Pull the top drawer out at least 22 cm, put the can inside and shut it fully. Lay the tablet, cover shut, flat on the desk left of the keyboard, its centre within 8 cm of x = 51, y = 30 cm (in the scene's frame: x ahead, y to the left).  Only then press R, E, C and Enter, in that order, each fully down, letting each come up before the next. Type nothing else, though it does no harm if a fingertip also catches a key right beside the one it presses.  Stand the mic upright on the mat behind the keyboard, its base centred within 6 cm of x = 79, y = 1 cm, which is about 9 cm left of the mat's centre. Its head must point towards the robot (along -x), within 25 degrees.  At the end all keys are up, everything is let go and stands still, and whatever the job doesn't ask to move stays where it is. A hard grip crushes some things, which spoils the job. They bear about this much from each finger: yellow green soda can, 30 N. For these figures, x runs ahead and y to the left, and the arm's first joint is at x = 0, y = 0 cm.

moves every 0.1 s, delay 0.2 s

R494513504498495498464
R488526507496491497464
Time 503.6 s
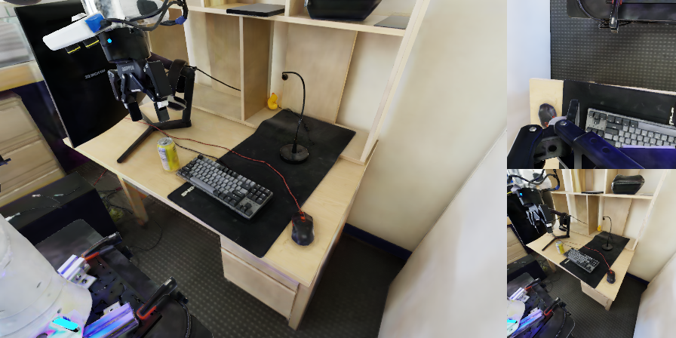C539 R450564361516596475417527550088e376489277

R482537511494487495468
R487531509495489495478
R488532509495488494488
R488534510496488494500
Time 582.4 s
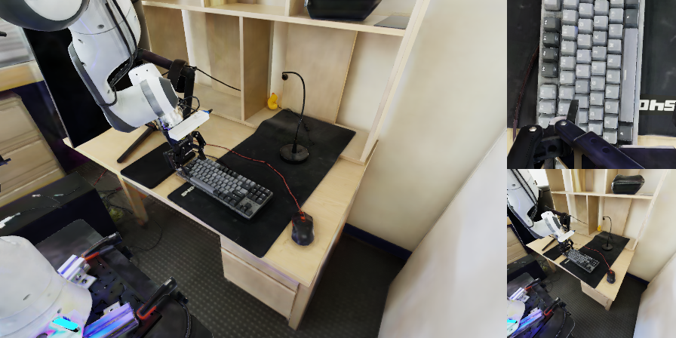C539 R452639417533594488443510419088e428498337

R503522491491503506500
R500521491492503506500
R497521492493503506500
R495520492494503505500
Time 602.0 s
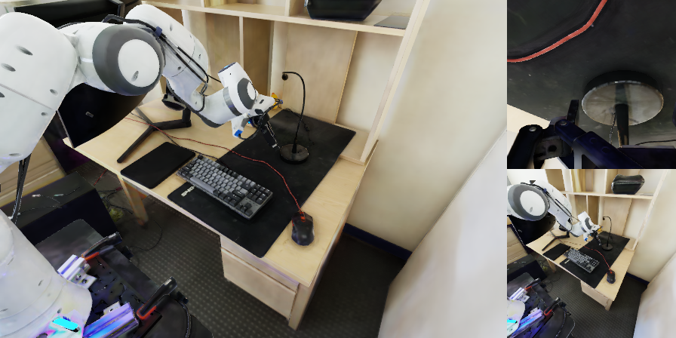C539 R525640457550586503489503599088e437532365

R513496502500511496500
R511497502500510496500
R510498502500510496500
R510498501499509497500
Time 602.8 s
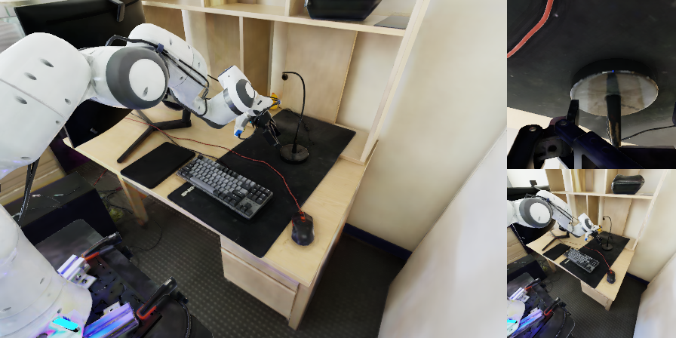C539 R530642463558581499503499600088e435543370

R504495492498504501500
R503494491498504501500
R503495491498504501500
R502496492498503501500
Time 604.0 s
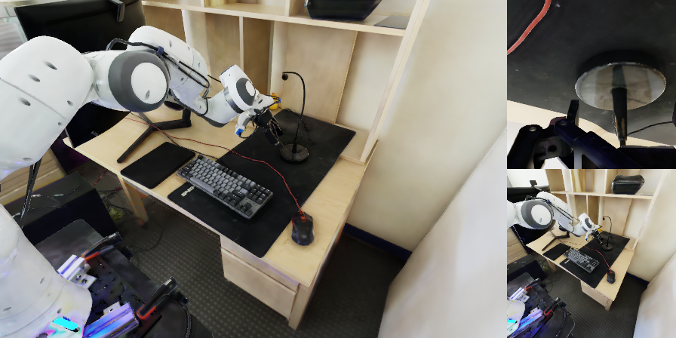C539 R532641462560580495507500600088e435544371

R498500499
hold
hold
R499501498
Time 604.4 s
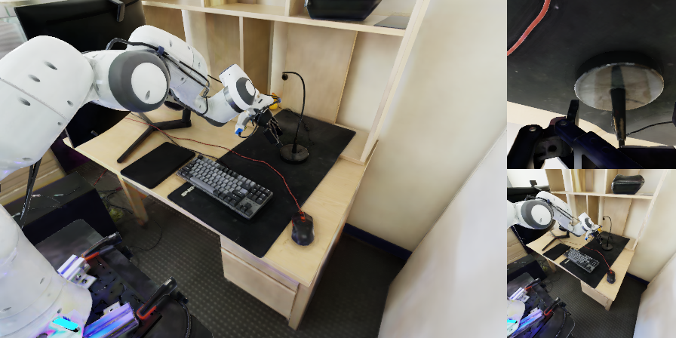C539 R531641462559581495508500600088e435544370

R509506500500500501482
R518511501500500501482
R520511503500499500485
R524512505
R524513507
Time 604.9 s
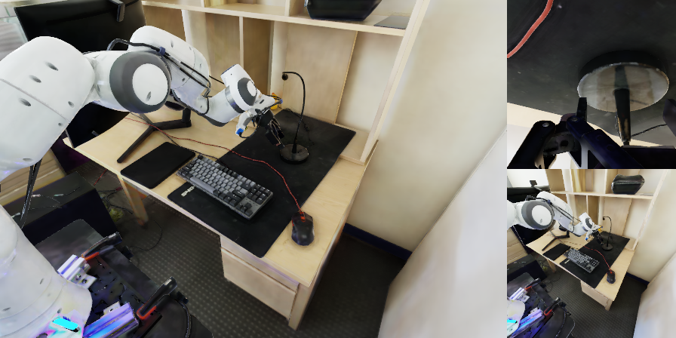C539 R532641461558581495509500600075e436544370

R523512508
R519511509
R517509509
R515508509
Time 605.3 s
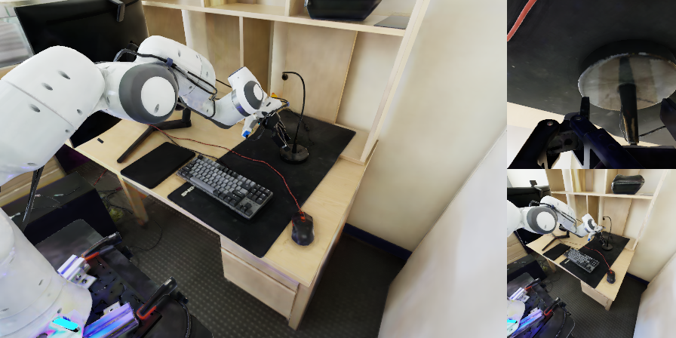C539 R537643460558582495509500600070e439549370

R515507509
R513506508
R513505507
R513505507
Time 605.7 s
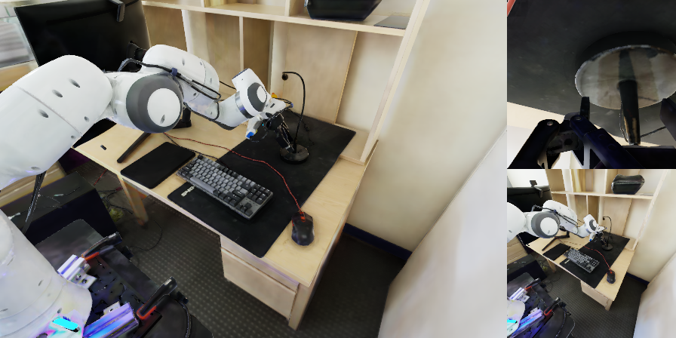C539 R541644460558582495509500600070e441555369

R510505507500498499460
R508505507500498499460
R505505507500498499460
R504505507500498499460
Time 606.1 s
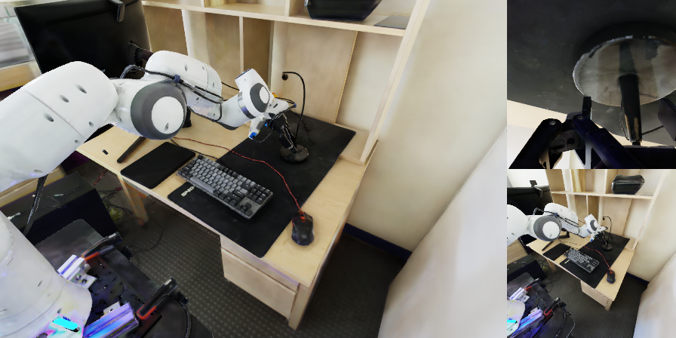C539 R544645460558582495509500600067e442558369

R503504507500498499460
R503504506500498499463
R503503506500498499473
R504501504500499499482
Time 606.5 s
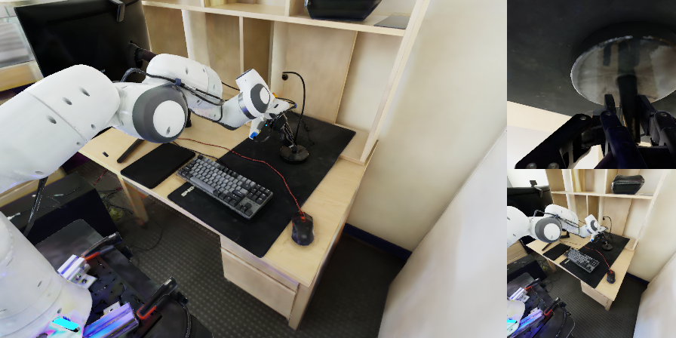C539 R544645461558582495509500600022e442560369

R504501504500499499483
R504501503501499499483
R504501503
R503501503
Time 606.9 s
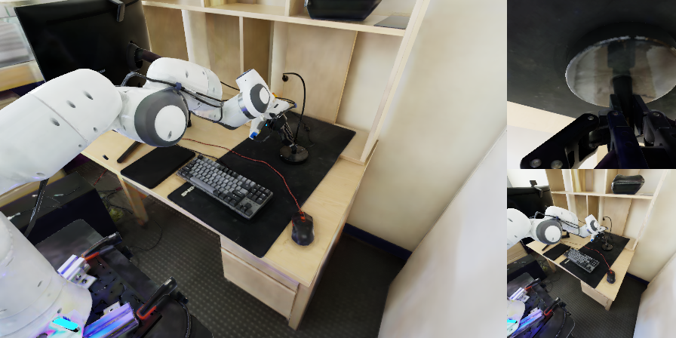C539 R544645461557582494509501600017e442562369

R504501503
R503501503
R503501503
R503501503
R503501503
R503501503
R503501503
R503501503
R503501503
R503501503
R503501503
R503501503
R503501503
R503501503
R503501503
R504489498
R505477493501497499490
R506476479501491499490
R507475465501486499490
R506474458501485498490
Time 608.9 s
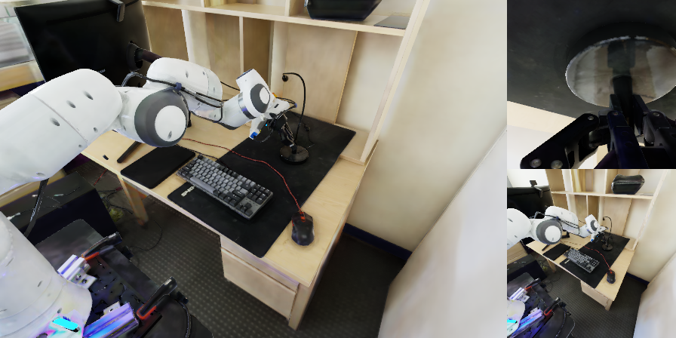C539 R544645461557582495507501600017e443560368

R502473448500481498490
R496472444500478499490
R490473454500482499490
R484472461500480500490
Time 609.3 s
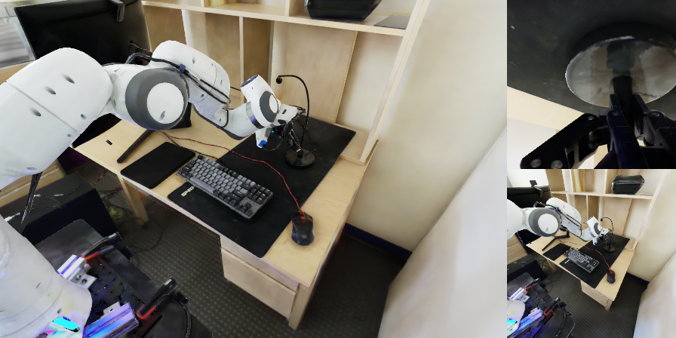C539 R550645453558581505492500600017e446548364

R480472469500477500490
R475472483501473499490
R473472492502471499490
R471472500502471500490
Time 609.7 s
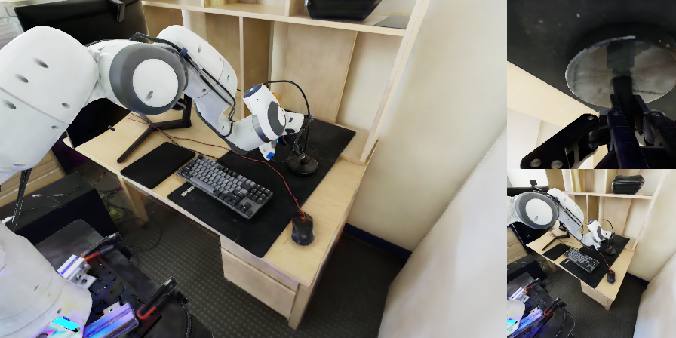C539 R550645442556582515472502596017e449537358

R471472506502470500490
R471472509502470499490
R472472510503470499490
R472472511503470499490
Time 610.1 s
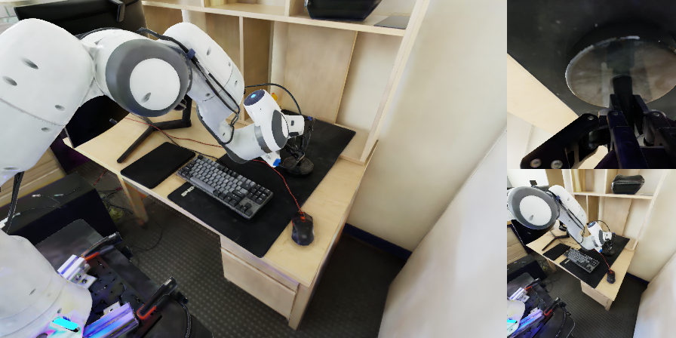C539 R545645442548583529447502585017e453533351

R472472512504470498490
R472473515504469498490
R472476518504469498490
R471479522504469498490
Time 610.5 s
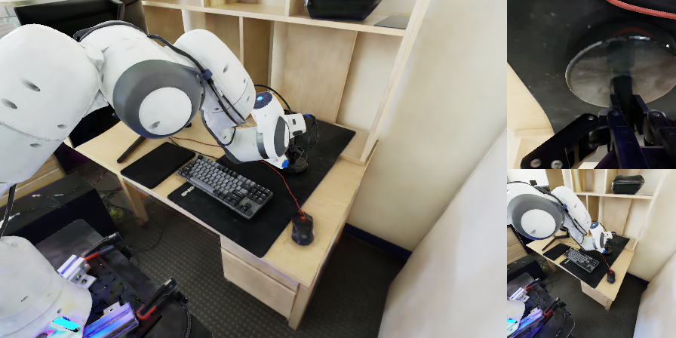C539 R539644444537583541425501566017e460533340

R471481524504470498490
R470481526504470498490
R470482528504471498490
R471482530504471498490
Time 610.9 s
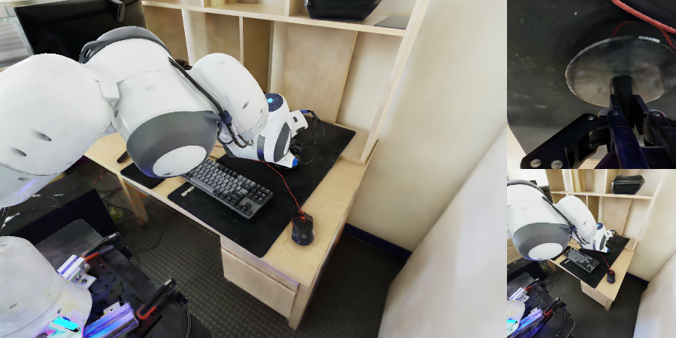C539 R533643447522583551409499541017e468538329

R473482532504471498490
R473482533504471498490
R473482534504472499490
R473482534504472499490
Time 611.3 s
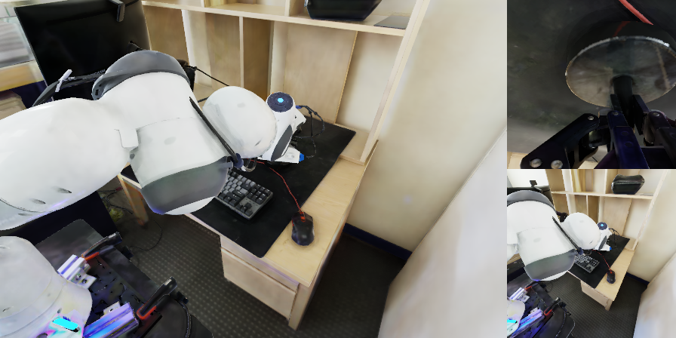C539 R525642452507583555401499513017e472546322

R472483534504472499490
R472483534504472499490
R472483534504472499490
R472483535503472499490
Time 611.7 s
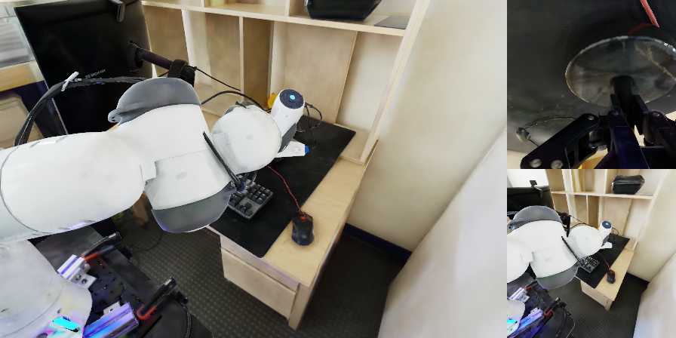C539 R520642457492583555401498488017e474554321

R471483537503472499490
R477482532503480499490
R479482532503481499490
R480483529502482499490
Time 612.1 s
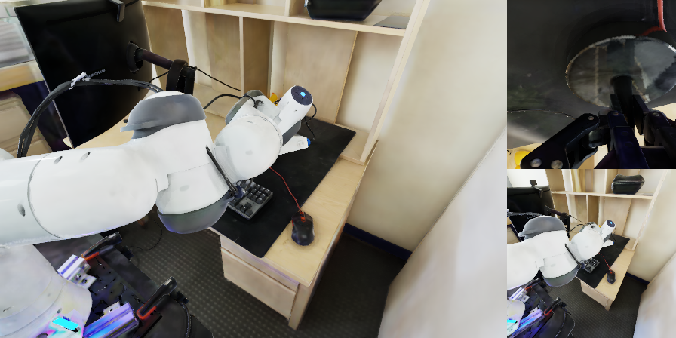C539 R513642462474582551409498458017e473561327

R480483527502482499490e484498538
R484482525502488499490e487494531
R486483523501489498490
R487485519500489497490
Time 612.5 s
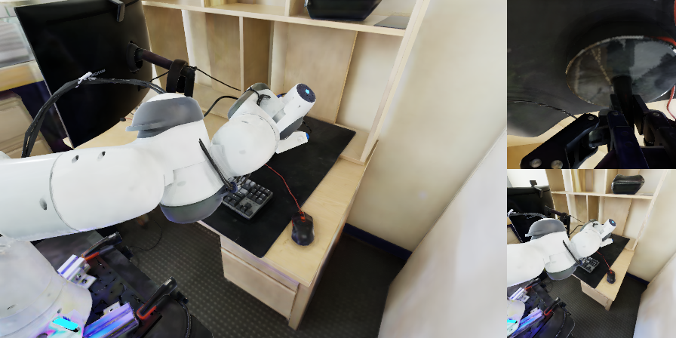C539 R509643466466581548417498444017e471565334

R487486517500489497490
R487488517500489498490
R487488518500489498490
R487488518500489498490
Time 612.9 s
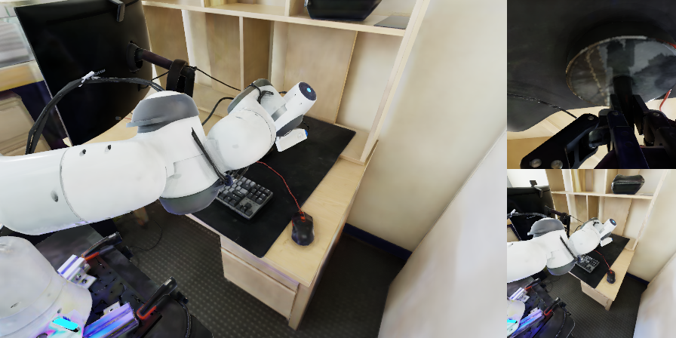C539 R507643468461580545423498436017e468566340

R489486518501492498490
R490483518501495498490
R491483516
R491483514
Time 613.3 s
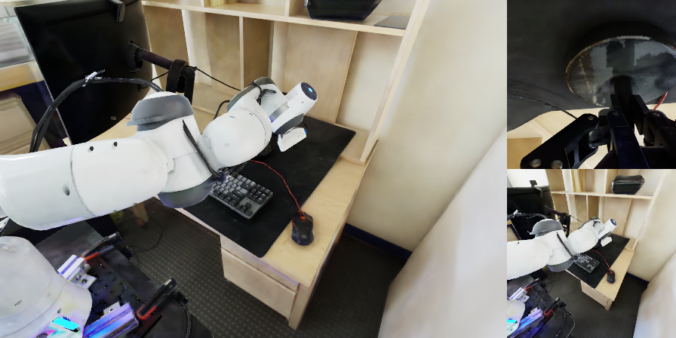C539 R505645469457581540430499428017e464569346

R491482513
R490483513
R491483512
R493485508
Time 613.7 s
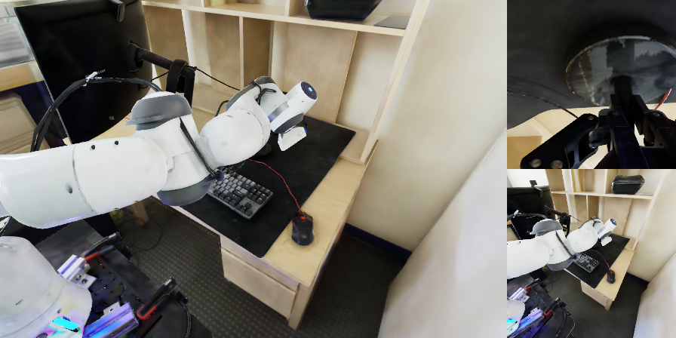C539 R505645470457581540431499428017e463570348

R498488504
R501492499
R503497496
R502502496
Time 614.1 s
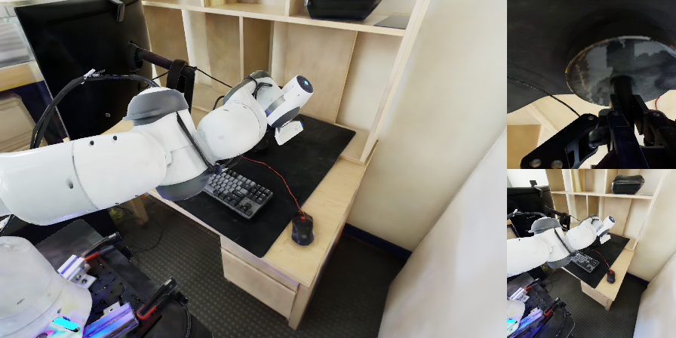C539 R502641474457581541432501426017e461569350

R501504496
R500504497
R499503498
R498501499
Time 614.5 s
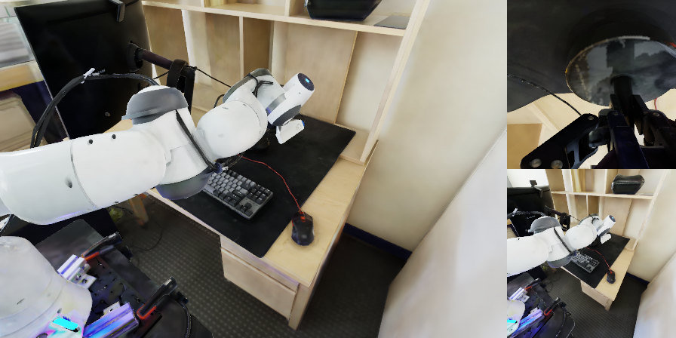C539 R503640473457581540432501426017e461568350

R498501500
R498500500
hold
hold
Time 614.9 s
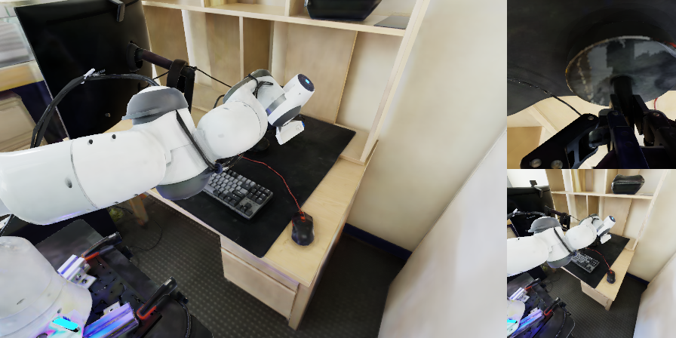C539 R503641472457581540432500427017e461568350

hold
hold
R501498502
R501498502
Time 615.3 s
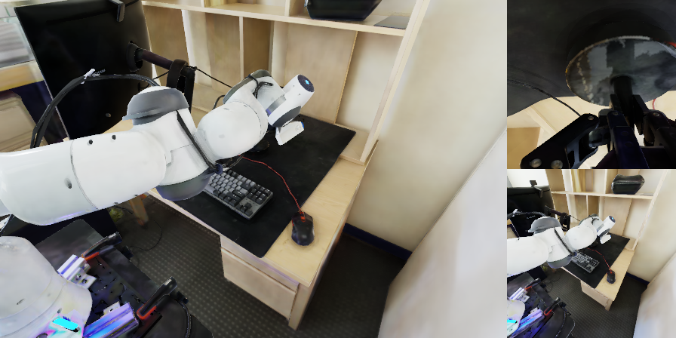C539 R503641472457581539432499427017e462568350

R501499502
R500499502
hold
hold
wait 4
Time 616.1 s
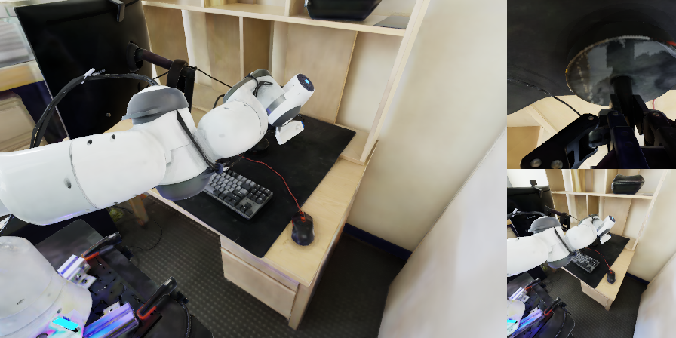C539 R503641472457581540432500427017e462568350

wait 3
R500506500
R500511500
R500516500
R501519500
R501519500
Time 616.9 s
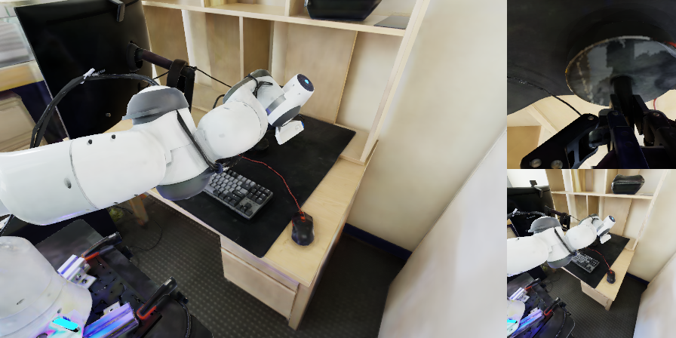C539 R503641473457581540432500427017e462568350

R502516501
R503513501
R504511502
R504509502501500499540e494501508
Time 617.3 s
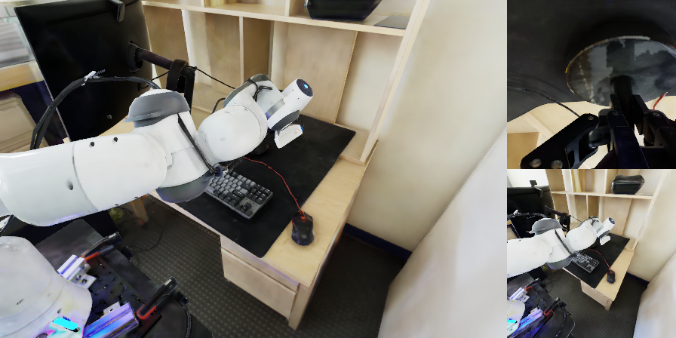C539 R502644472456581540431499427017e462569349

R504508502501500499540e494501508
R505507501500499498540
R505510498499497496535
R504514497498497495526
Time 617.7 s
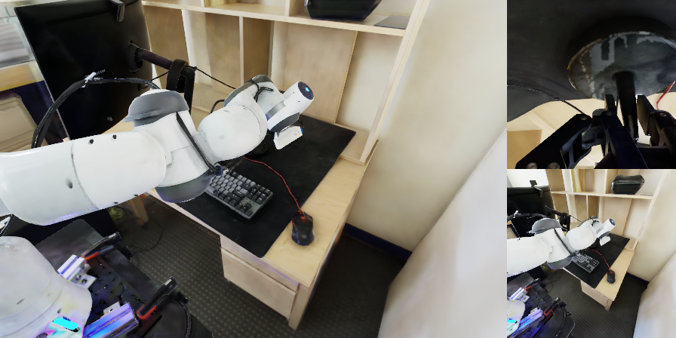C539 R502644473455579542430498429031e461569350

R502515497498497497516
R501512498499498498507
R501507499
R500504499
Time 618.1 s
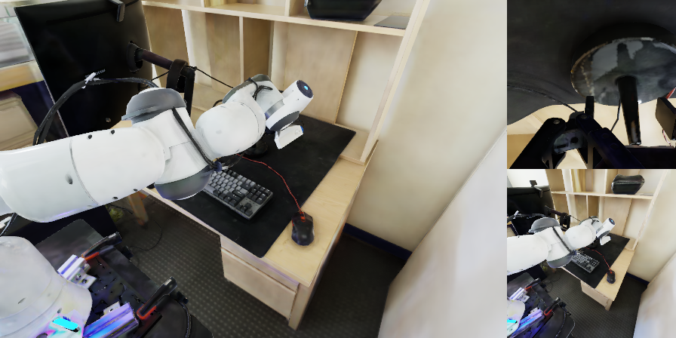C539 R503645473457581540431500428062e461569351

R499503498
R499502498
R498501499
hold
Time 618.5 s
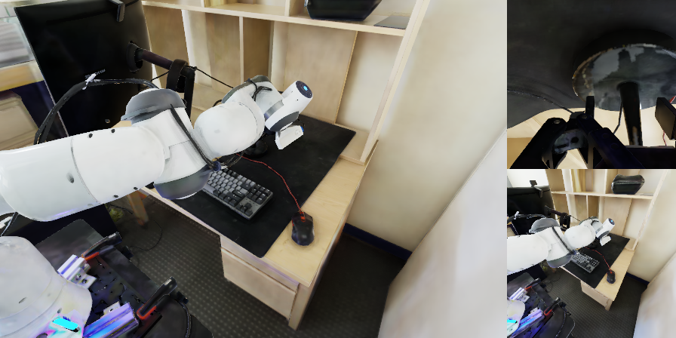C539 R503647473458582540431500427062e460569352

R498499500
R507490488
R515481477
R522474466
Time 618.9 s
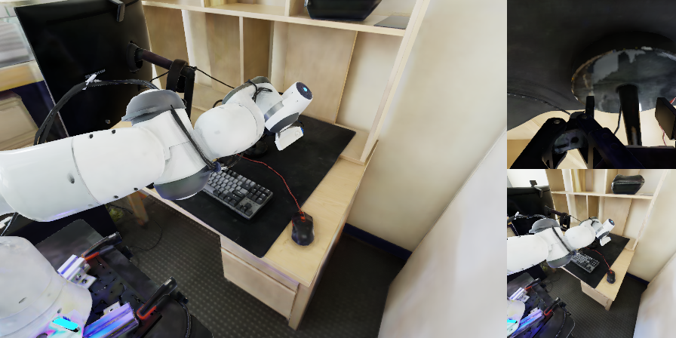C539 R503647473458581540431500427062e460570351

R523469458
R521466455
R517466455498497500500
R507475468498497500500
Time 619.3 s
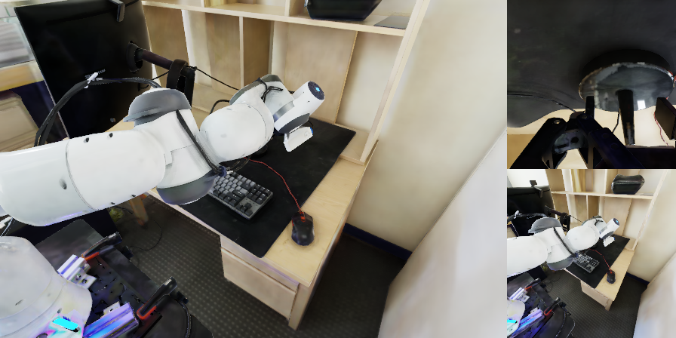C539 R512642465458580543430501429062e464567346

R498485480497497500500
R491493490497498500500
R489498496498498500500
R490498496
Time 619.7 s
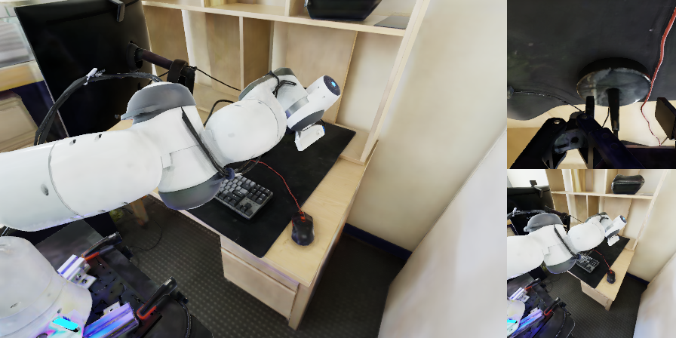C539 R518635457458580542430501428062e468562339

R494497496
R497496495e501488496
R499497496
R501499497
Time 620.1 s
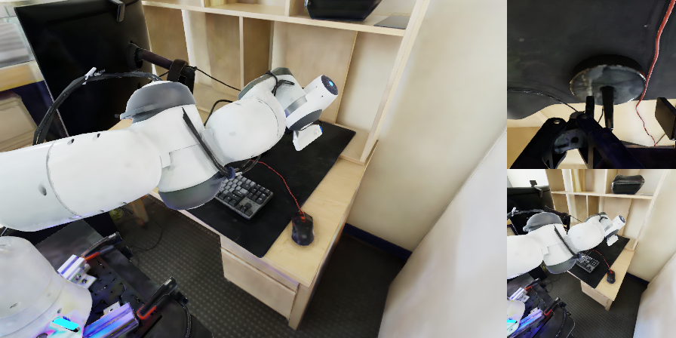C539 R515635457456580541432500427062e469561338

R502501500
R501502502
R501502503
R501502503
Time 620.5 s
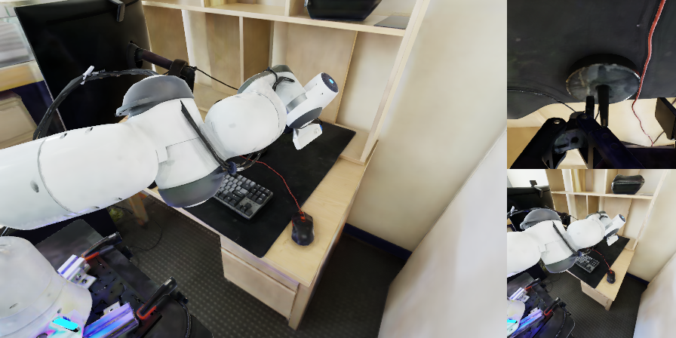C539 R515634455456581540432499427062e469558337

R501500502
R501499502
R500499502
R500499502
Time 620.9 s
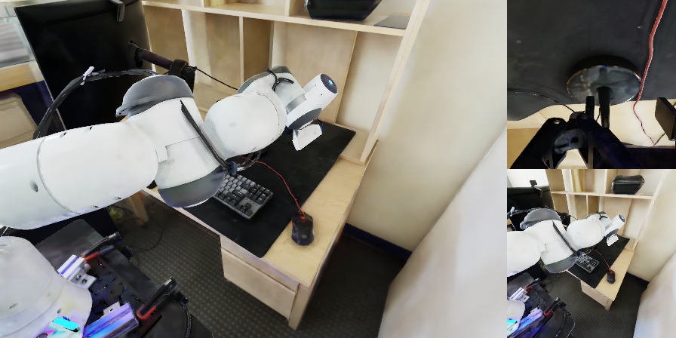C539 R515634455457581540431500427062e469558337

hold
hold
hold
hold
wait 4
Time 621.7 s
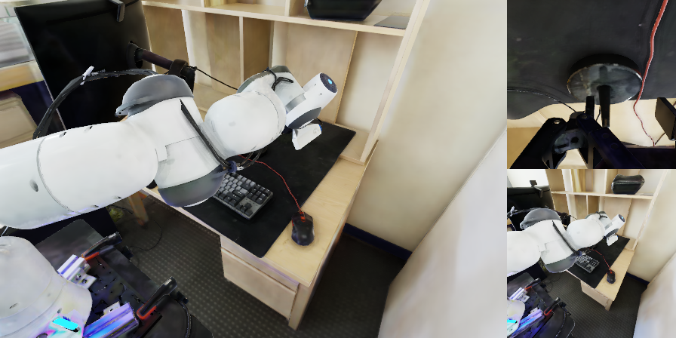C539 R515634456457581540431500427062e469558337

hold
hold
hold
hold
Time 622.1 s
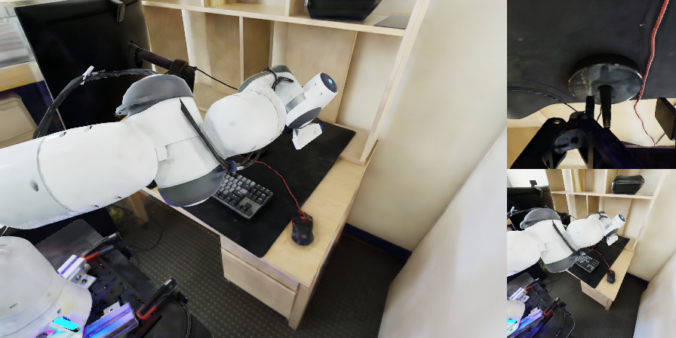C539 R515634456457581541431500427062e469558337

done
